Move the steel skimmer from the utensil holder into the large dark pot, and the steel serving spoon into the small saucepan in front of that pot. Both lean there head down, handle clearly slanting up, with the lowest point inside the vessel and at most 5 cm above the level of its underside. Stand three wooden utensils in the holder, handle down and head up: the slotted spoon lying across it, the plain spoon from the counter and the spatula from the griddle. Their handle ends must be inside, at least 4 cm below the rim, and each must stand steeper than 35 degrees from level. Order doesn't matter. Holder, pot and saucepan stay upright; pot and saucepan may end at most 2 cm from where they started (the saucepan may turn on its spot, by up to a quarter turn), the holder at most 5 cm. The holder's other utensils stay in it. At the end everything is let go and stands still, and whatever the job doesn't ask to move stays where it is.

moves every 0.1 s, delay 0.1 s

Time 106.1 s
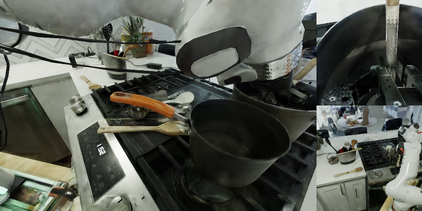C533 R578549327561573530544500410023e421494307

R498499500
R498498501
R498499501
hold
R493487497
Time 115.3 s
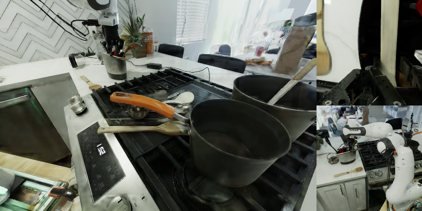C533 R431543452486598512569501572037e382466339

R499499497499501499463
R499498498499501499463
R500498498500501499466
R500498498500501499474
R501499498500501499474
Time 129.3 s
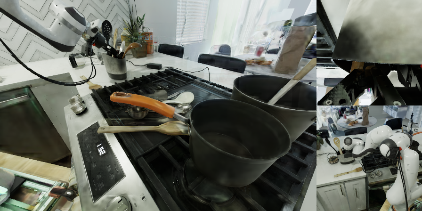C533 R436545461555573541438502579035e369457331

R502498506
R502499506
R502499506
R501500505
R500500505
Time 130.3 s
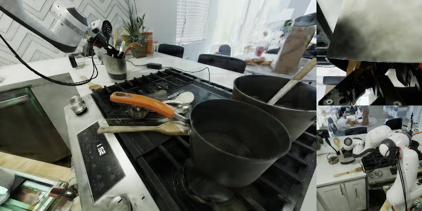C533 R437544463556571543438500579024e370458332

R500500499500500500477
R501500498499500500485
R501500498499500500489
R501500498499500500489
R501500498499500500489
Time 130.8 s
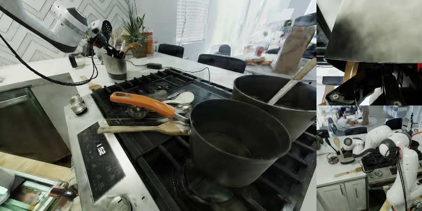C533 R437544463555571543438500579012e369458332

R501500498
R501500498
R501500498
R501500498
R502486499
R503471500
R504457501
R504447501
R503440501
R502438502
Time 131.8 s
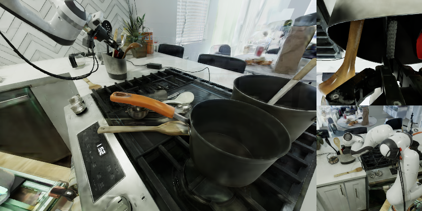C533 R440532465555572544438500578011e368457331

R503436504
R504435506
R505435508
R506435509
R503454507
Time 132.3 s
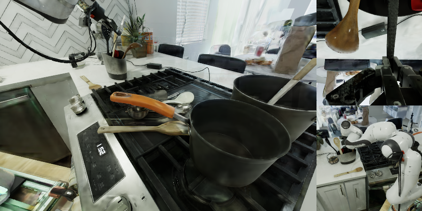C533 R443508467556571543438500579011e365455328

R500473505
R498490503
R497499503
R497500503
R498500503
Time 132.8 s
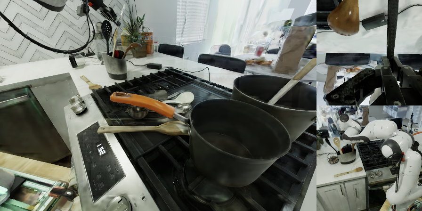C533 R443502468556571543438501579011e365455329

hold
hold
hold
hold
hold
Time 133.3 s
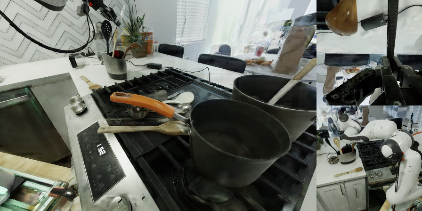C533 R443501468555572543438501579011e366455329

hold
R502500498e499499499
R507501495498500498490e500500499
R514502491496499497490e502500499
R524503485493498495490e504501499
R534505479491497493490e506501499
R543506474488497492490e509502500
R551507468485496491490e511503500
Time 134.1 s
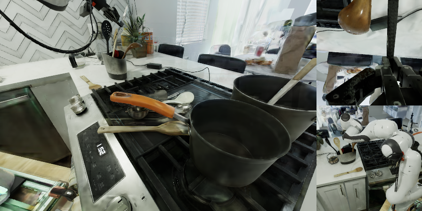C533 R451503463557573538436510576011e367456328

R558508463482495490490e513504500
R563508457480494489490e514504500
R567508451477494489490e515504500
R569509445475493489490e516505499
R571509439473492490490e517505499
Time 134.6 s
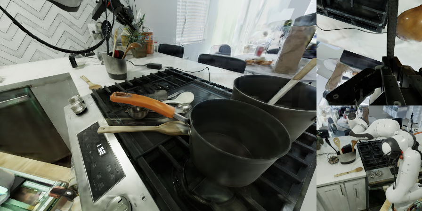C533 R474507445563574523434536566011e372457328

R572509433471492491490e518506498
R573509426469492493490e519506497
R571508421467491494490e520507496
R570507416466491496490e520507495
R567507412466491498490e520507495
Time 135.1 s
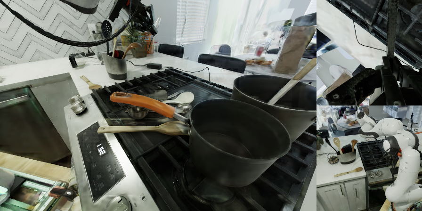C533 R501512416567574500431562539011e379459326

R564507408465491500490e520507494
R560506405465490502490e520507493
R555505402465491504490e519508492
R550503400465491506490e519508492
R545502399466492508490e518508491
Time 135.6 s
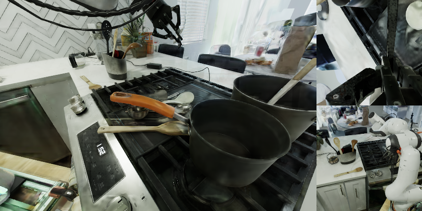C533 R523515378564572474425567501011e386461322

R539501400467492510490e518508491
R534500401468492512490e517508490
R529499404469493513490e516508490
R525497407471493513490e516508490
R521496411473494514490e515508491
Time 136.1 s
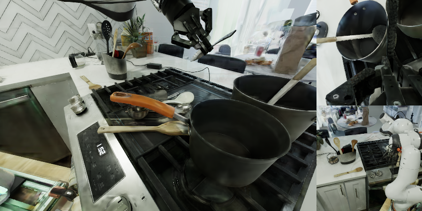C533 R535517338555568451416546470011e392463318

R516495415475495514490e513507491
R513495421477496514490e512507491
R510494427479496514490e511507492
R508494435482496513490e510506493
R506493442484497512490e509505493
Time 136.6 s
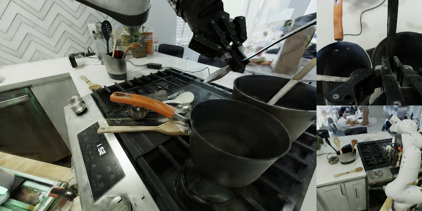C533 R539518307544563436412517457011e396465313

R505492451486497510490e507505494
R504492460488498507490e506504496
R504493470490498505490e505503497
R504493480492499503490e504503499
R504494490495499500490e503502500
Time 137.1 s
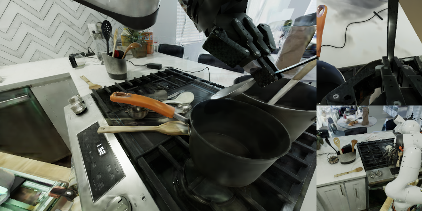C533 R539517292537560429411500454011e398466311

R505494495496499499490
R505494497497500498490
R505493498497500498490
R505494498497500497490
R505494498497500497490
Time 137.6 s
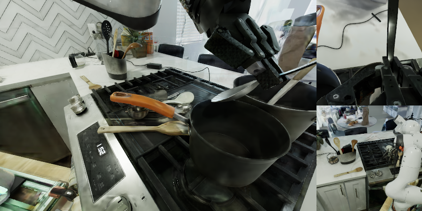C533 R539517291537560429412499453011e398467311

R504495499498500497490
R503497500
R502499501
R502500501
hold
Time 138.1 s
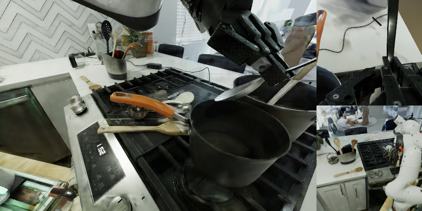C533 R540515291538557427412499453011e399467311

hold
hold
hold
hold
hold
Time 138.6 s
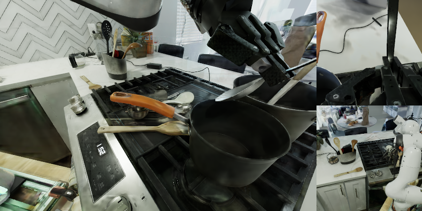C533 R540516291538557427411500454011e399467311

hold
hold
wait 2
R499515499
R499530497
R499536497
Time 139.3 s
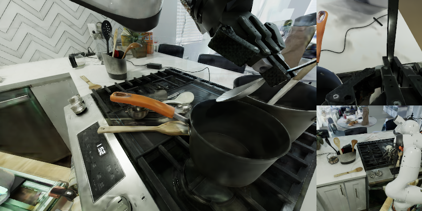C533 R541518291539557428412501453011e399468311

R498543496
R497545495
R496539496
R496538496
R495537496
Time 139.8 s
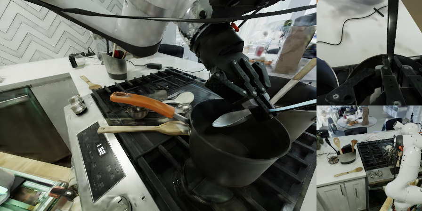C533 R541534290538557428412500453011e402470311

R495533496
R495531496
R496524497
R496519497
R496514498
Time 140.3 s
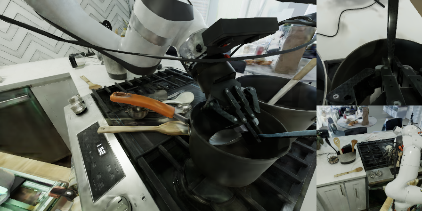C533 R541545289538557428412500453011e404472311

R496510498
R495506498
R495503498
R495502499
R496501499
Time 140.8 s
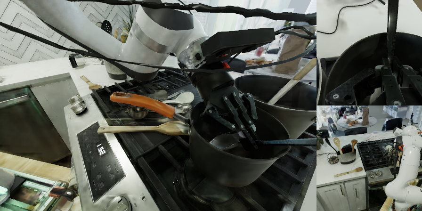C533 R541547289538557428412500453011e405473311

R495501499500500500514
R496501499500500501510
R496500499500500501510
R496499499
R497499499
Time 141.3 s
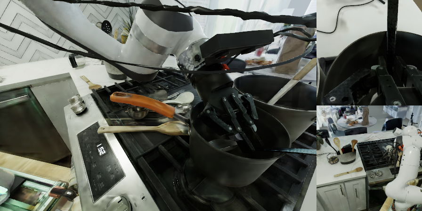C533 R541548289538557427412500453021e405473311

R497498499
R497498499
R498499500
hold
hold
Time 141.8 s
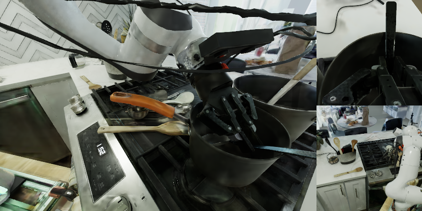C533 R540547288538557427411500454021e404472311

hold
R495482510
R491464519501501500500
R487449525503507498500
R483441526506514498500
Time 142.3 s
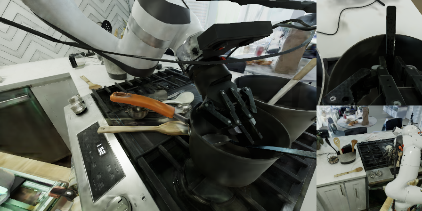C533 R539541292539557428411502454021e403471312

R484446523508519497500
R489456520510522497500
R492468516510524496500
R494477515511525495500
R495488517511526494500
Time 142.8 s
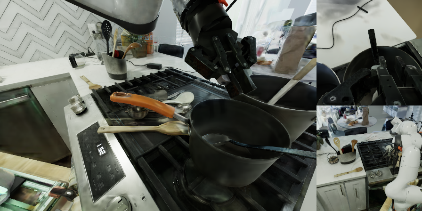C533 R532521297524563426403511477021e401469314

R494495519512527494500
R490502520512527494500
R488505521512527494500
R485508521512527494500
R482509522511527494500
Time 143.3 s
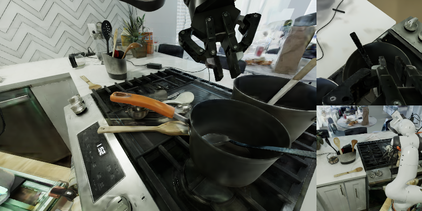C533 R525518302507572431402519510021e405474317

R481510522511526494505
R480510523511526494505
R479510523511526494505
R478509523512527494500
R477509522512527494500
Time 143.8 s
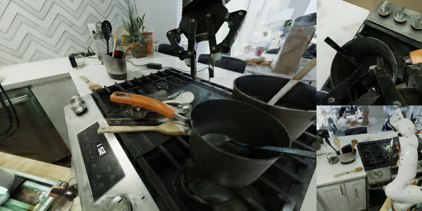C533 R516520307494581441412524542027e407475317

R476508520512527494500
R475507519511526494500
R472505519511526495500
R469505519511526495505
R467505519511526495505
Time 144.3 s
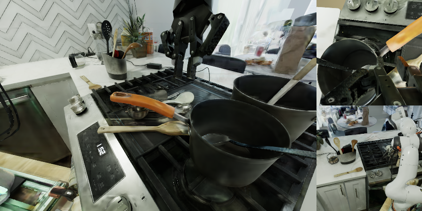C533 R509522313485589457432523570028e405473315

R466505519511526495505
R467506519512526495500
R470506518511524495500
R473506515510521495500
R476506513508518496500
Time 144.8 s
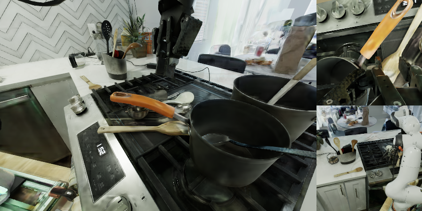C533 R500523319481595474457516589033e397466312

R482506511506513497500
R485506510505511497500
R488506510504510498500
R488505509505510498500
R489505509505510498500
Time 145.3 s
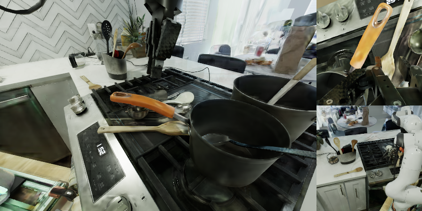C533 R494524321481596482470512595033e390461310

R489504509505510498500
R490503508505509498500
R493502507504507498500
R495502505503504499500
R497502504502503499500
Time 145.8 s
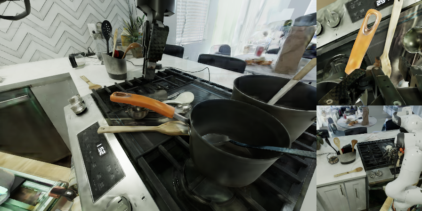C533 R491525322482597486478510597033e387459309

R499502504502502500500
R500502504502502500500
R501502504502502500500
R501502503
R501501502
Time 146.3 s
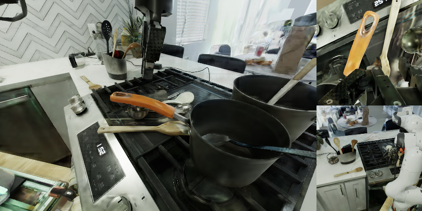C533 R491525323482598488479508597033e386458309

hold
hold
hold
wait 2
R494501505503507498500
R487502509506514496500
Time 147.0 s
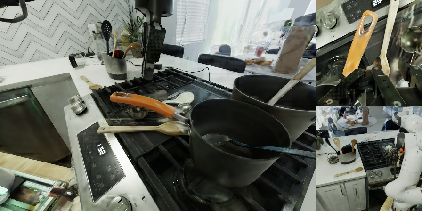C533 R491525324482598489481507598033e385458309

R482508509507517496505
R478513507506517496505
R481525503504511497500
R486536501502506498500
R488530492
